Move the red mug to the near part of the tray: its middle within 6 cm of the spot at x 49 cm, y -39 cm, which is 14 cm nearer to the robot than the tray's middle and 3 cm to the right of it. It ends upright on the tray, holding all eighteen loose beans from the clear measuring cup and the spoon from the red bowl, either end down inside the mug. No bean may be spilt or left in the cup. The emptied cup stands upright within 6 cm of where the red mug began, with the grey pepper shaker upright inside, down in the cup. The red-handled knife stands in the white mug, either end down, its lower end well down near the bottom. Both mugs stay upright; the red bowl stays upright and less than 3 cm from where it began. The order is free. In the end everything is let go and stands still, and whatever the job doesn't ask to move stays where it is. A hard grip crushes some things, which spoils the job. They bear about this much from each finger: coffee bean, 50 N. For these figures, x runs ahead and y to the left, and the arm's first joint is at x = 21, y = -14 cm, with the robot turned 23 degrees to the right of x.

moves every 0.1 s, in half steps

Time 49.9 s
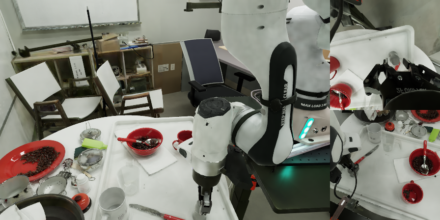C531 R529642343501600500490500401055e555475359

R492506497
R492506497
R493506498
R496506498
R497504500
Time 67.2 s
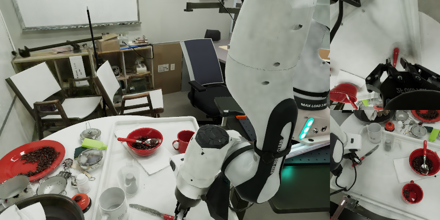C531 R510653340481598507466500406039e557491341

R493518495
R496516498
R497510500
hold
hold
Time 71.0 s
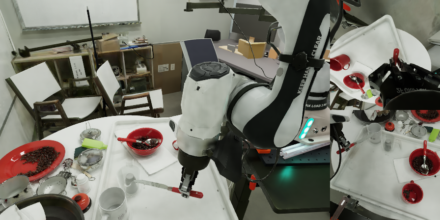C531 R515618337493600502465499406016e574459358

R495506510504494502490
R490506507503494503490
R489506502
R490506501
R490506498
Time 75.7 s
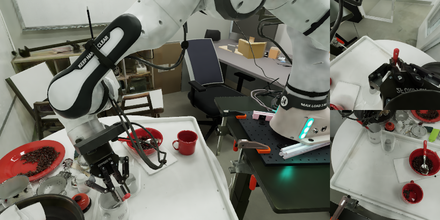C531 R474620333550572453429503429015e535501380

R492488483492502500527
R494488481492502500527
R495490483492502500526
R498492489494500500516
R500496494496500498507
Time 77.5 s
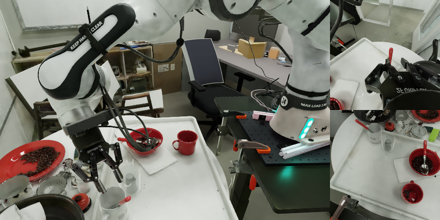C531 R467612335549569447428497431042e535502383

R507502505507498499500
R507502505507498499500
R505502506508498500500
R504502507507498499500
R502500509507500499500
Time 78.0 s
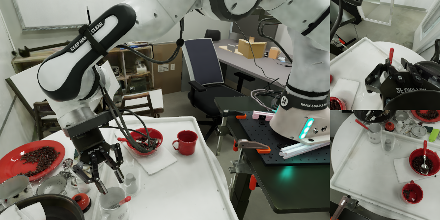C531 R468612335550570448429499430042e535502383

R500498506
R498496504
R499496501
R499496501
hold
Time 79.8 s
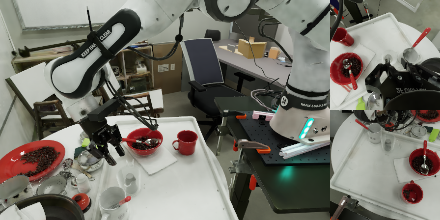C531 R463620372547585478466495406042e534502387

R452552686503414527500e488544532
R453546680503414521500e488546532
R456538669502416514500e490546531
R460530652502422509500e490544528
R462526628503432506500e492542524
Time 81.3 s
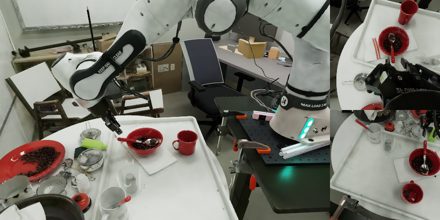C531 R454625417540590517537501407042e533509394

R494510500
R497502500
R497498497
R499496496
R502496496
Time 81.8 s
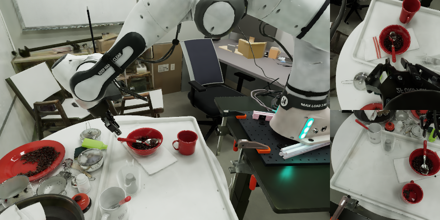C531 R453626417539591516537501407042e532511395

R504498496
R506498497
R506498497
R504498499
R504498499
R504498499
R506520500
R507540502
R507552502
R504558504
R497554503
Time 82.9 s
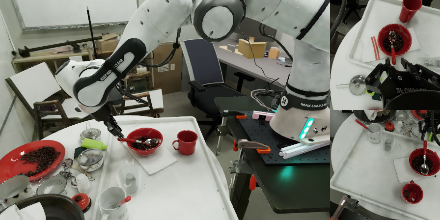C531 R455632417541590516537499407042e532513395

R491540502
R490530501
R490524501
R493522501
R494524500
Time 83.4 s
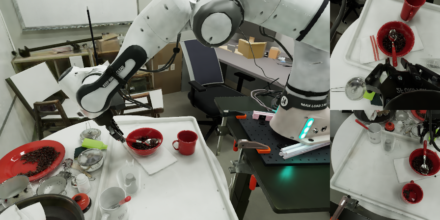C531 R456637418541590516537499407042e532516395

R497526500
R499524499
R499520499
R497514500
R497510500
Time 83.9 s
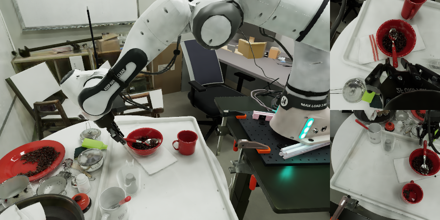C531 R456639418540590516538499407042e532517395

R497506500
R496506498
R497506500
R497506500
R500506500
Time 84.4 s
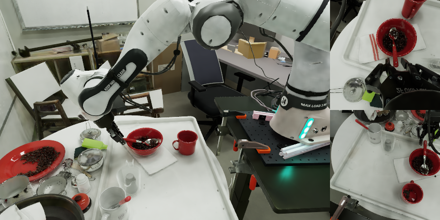C531 R456640418540590516538500407042e532517395

R500504500
hold
hold
hold
hold
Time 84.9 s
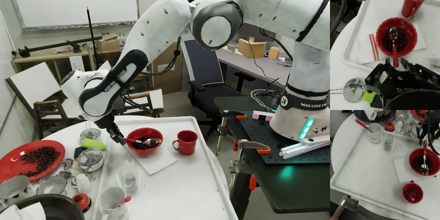C531 R456640418539591516537500407042e532518395

R500498500500502500460
R500498500500502500460
R500498500499500499462
R500498500499500499473
R499498499499500499482
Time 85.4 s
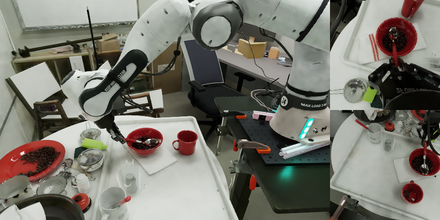C531 R456640418539591516536500407018e532518396

R499498499499500499483
R499498499499500499483
R499498499
hold
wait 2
R500490500
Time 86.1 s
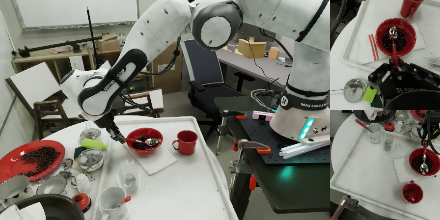C531 R456639417540590515536500407018e532517396

R501480501
R501452501
R501426501
R507406502
R515396502
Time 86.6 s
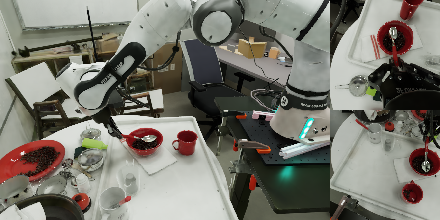C531 R453632418539591515535500406018e532514396

R534400502
R551406503
R568414503
R578420502
R583422503
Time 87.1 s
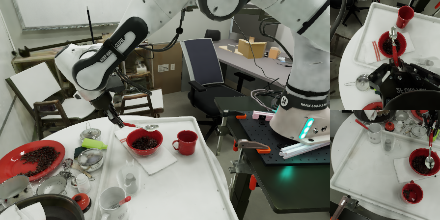C531 R457618418540591513534499406018e535500395

R583426503
R569444502503494500490
R554462503504494502490
R541478503504494502490
R532488506504494502490
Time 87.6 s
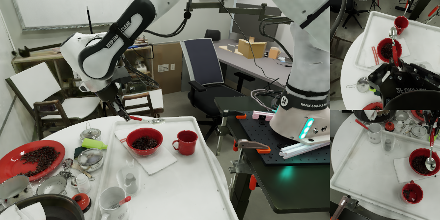C531 R464611417541590513534498406018e539489395

R525492507504494502490
R521492508506494503490
R524492505504494502490
R530498503
R531506502
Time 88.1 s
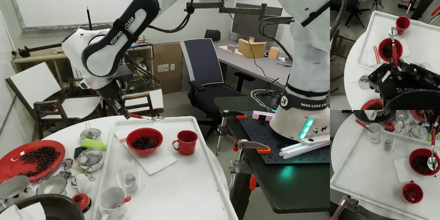C531 R464608418538591515536501407018e540485394

R524512503
R514514504
R506510503
R499506501
R493502501
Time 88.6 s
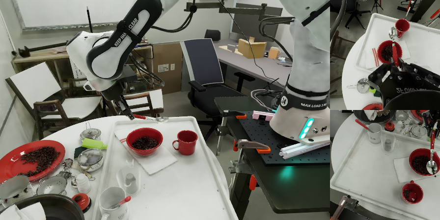C531 R468610418540591516536500407018e541484394

R492500500
R493500501
R493500501
R493500501
R493500501
R494502500
R496502501
R497504500
R500504500
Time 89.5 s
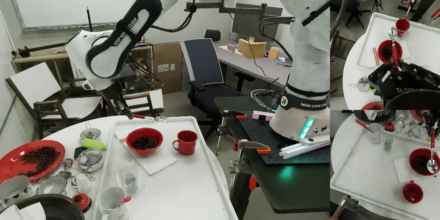C531 R467609418539591516536500407018e541484394

R500506500
R500504500
hold
hold
hold
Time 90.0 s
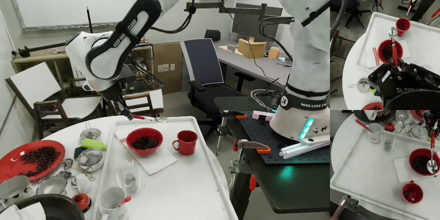C531 R467610419539591516536500407018e541485394

hold
hold
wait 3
R521494505502514509490
R538488512505528517490
R557482518507540526490
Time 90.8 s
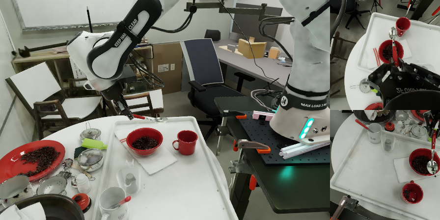C531 R467610420537591516532503405018e542483394

R573474518507548531490
R586466514507552534490
R590460510507554534490
R595460506507556534490
R596460505507556534490
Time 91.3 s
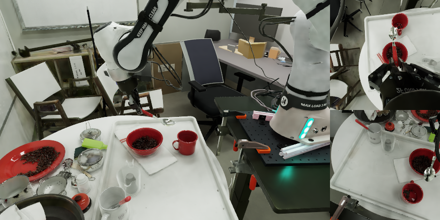C531 R476607427524596513503512401018e551470395

R596462502507556534490
R596464502508556536490
R593464502507554537490
R593466502507554537490
R593464502505554536490
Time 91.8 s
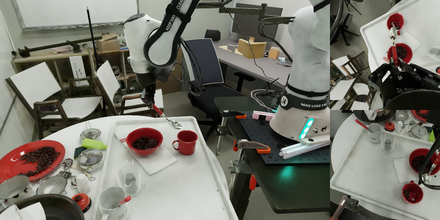C531 R488604431508599514470516406018e562458395

R592464503505554536490
R590464505505554536490
R590464505507552534490
R591466502507552534490
R588466499505552536490
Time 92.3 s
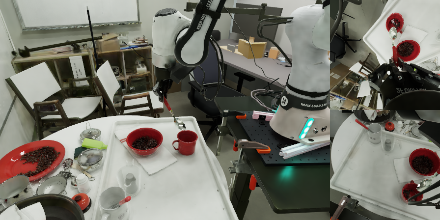C531 R500599437494597522440515421018e572451393

R584470491502548536490
R580474487500546535490
R572486481497542532490
R565498476496538528490
R551516470492528521490
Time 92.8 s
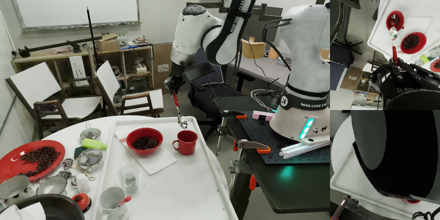C531 R511595440484594530421506439018e579448389

R538532471494518514490
R530552476495512510490
R524570479497508506490
R525582480497508506490
R524588481498508504490
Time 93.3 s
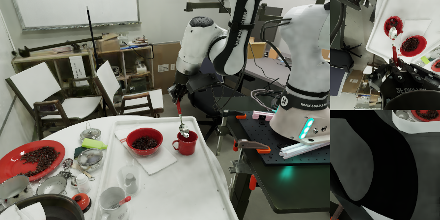C531 R514602437481594529419502441018e572452386

R521586484498508504490
R516580488498508504490
R510568491498506504490
R506554495498508507490
R502534496498508507490
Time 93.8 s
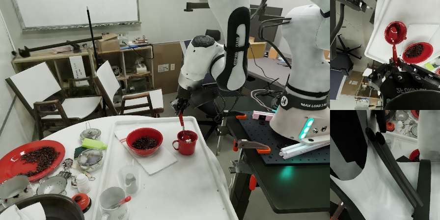C531 R517617435483594529419503441018e557463381

R500518497498508507490
R500506497498508507490
R499498496495508507490
R500496494495508507525
R502496493495508507525
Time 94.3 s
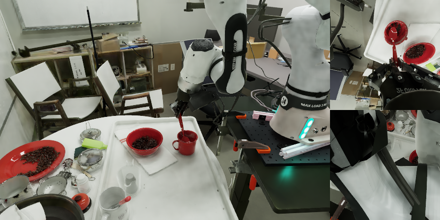C531 R516619435482594530419503442022e555466380

R505496493495506507525
R507496493497504503515
R510498493499502501506
R509498495
R506498495
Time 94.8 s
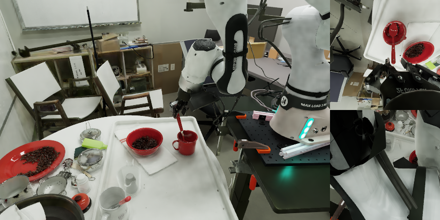C531 R516619435481594529417500444043e555466381

R503498497
R500496497
R499496499
R499496499
R499496499
R503474492
R509452486
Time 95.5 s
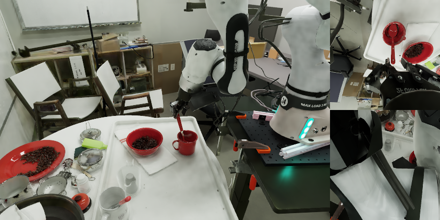C531 R516618434480594529417500444043e555466380

R515432484
R519422483
R518416484
R518414487
R516420488
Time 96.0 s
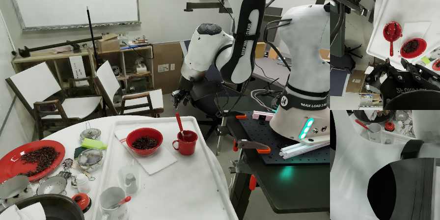C531 R517605433480593531417500445043e569455378

R513428488494498497500
R511454488494498497500
R508476490494498497500
R504490499
R501492507
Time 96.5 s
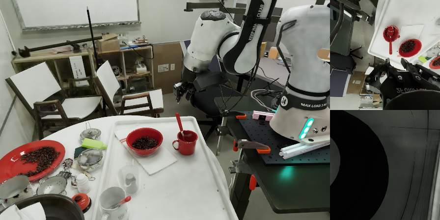C531 R519597430480594529416499445043e582447380

R497492511
R494492511
R492494510
R493494507
R491496505
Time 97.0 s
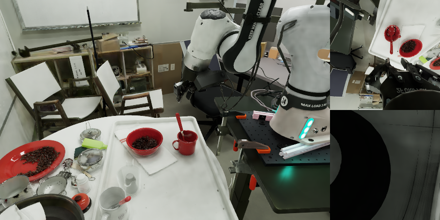C531 R520597431481594529417500444043e583447381

R493496504
R494498503
R497498503
hold
hold
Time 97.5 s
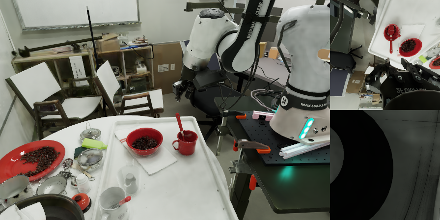C531 R519596431481594529417500444043e583447381

hold
hold
hold
hold
hold
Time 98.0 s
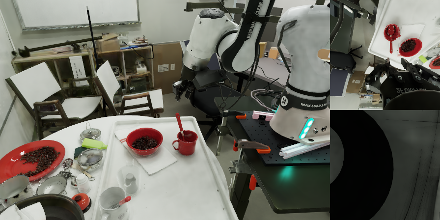C531 R519596431481594529417500444043e583447381

hold
hold
hold
hold
hold
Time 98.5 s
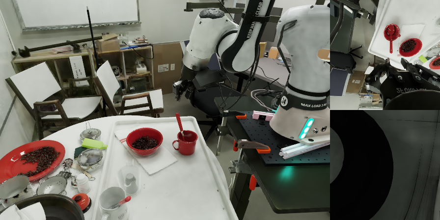C531 R519596431481594529417500444043e583447381

done
